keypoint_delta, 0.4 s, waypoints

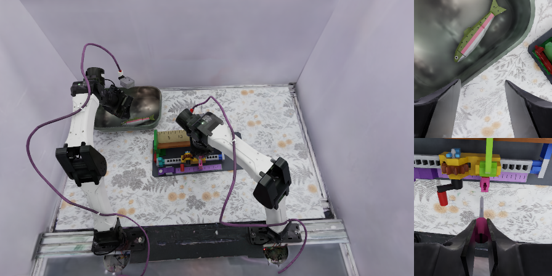R -22 795 361, -8 96 25, 99 5 14, 16. L -357 794 563, 28 86 42, 83 1 -56, 59. Camera 966, 1 88 48, 100 -1 0

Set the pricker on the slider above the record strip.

R493508506528502507497499501 L493504506506499493499503498
